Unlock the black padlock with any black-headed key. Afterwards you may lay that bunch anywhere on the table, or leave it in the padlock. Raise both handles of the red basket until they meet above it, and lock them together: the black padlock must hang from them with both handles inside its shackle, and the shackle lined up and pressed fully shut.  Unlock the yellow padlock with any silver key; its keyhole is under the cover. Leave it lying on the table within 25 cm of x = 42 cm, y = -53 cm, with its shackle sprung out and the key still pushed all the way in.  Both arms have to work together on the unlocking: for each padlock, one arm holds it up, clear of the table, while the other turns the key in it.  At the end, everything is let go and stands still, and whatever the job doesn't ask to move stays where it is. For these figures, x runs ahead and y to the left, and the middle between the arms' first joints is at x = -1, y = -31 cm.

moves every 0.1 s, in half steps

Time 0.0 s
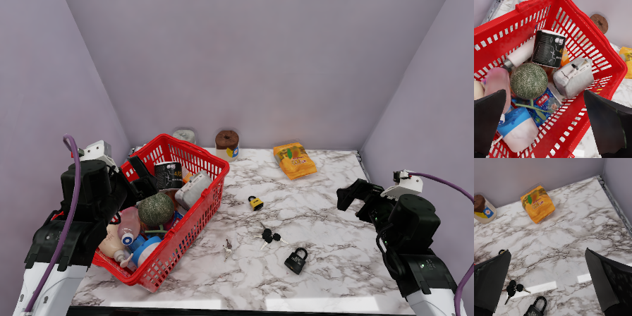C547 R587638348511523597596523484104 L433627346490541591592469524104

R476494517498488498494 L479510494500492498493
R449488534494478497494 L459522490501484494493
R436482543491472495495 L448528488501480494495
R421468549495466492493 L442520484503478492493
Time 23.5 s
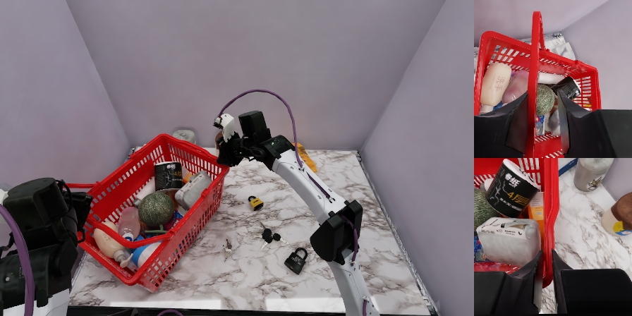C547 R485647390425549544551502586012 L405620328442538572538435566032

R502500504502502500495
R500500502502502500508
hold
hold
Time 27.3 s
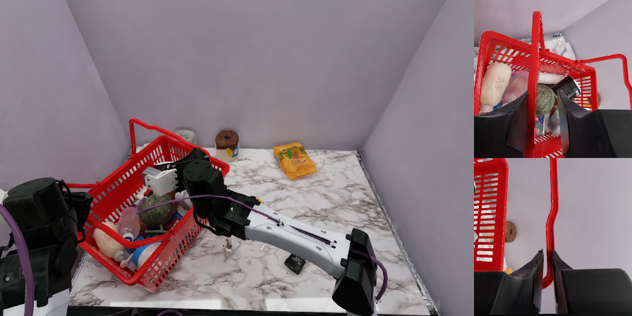C547 R469616365452506588508401511012 L405620328442538572538435566032

R476492462516488484500
R476496464515488486500
R476496464515488486500
R476496464515488486500
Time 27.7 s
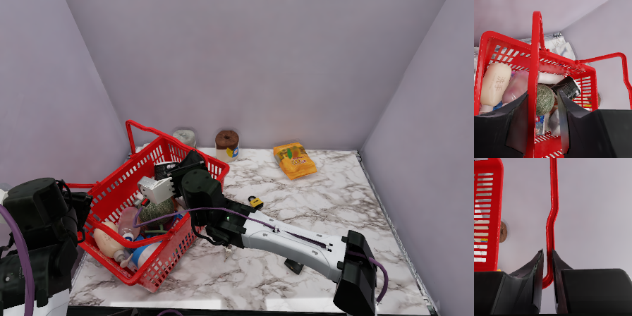C547 R468615362452501588503400502012 L405620328442538572538435566032

R476498466513490487500
R476498466513490487500
R479498470509490487500
R481498476505490491500
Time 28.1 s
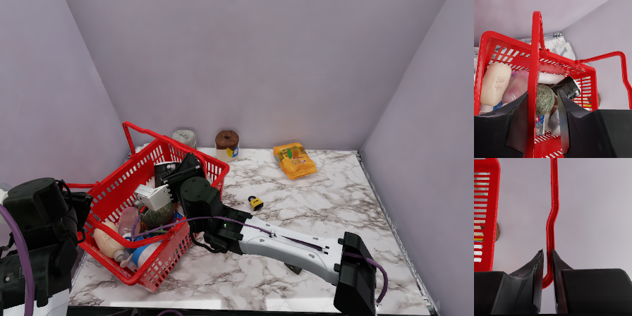C547 R466615360452497587498400496012 L405620328442538572538435566032

R486498479501490494500
R486498483500490496500
R488498485500490496500
R488498485500490496500
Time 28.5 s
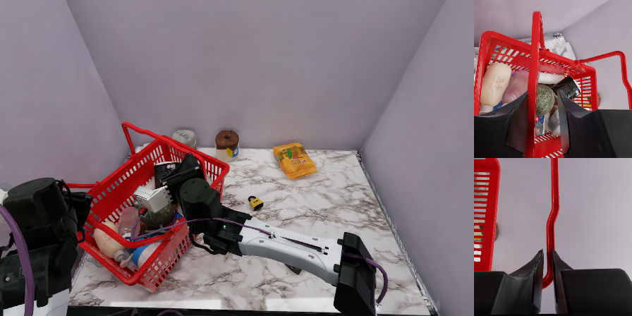C547 R466615359451497587497400495012 L405620328442538572538435566032

R488498485500490496500
R489500487498492496500
R491498491498494498500
R493498495
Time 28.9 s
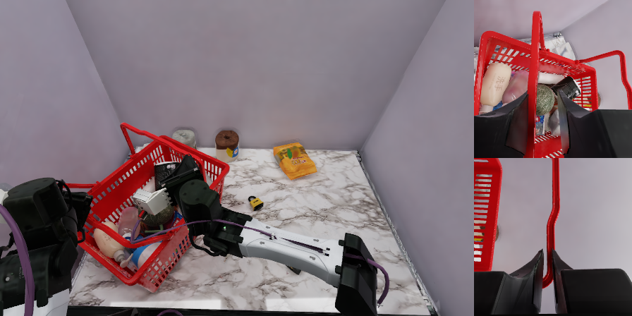C547 R465615358450498586496400495012 L405620328442538572538435566032

R496498498
hold
hold
hold
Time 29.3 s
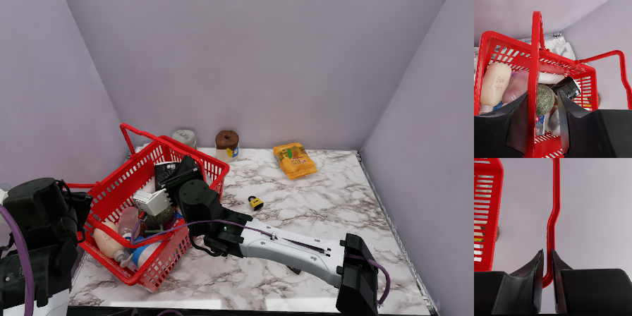C547 R465615358449499586495400495012 L405620328442538572538435566032

hold
R498498502500498502535
R501496506500498502535
R503492506500500502526
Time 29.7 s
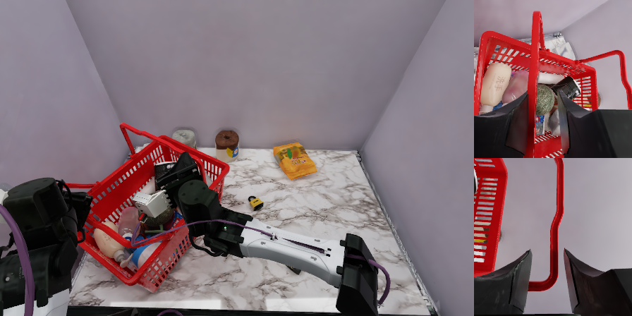C547 R464617357447501585494400497045 L405620328442538572538435566032

R507488507
R523484493503504506500
R538480482503504508500
R555480468494502517500
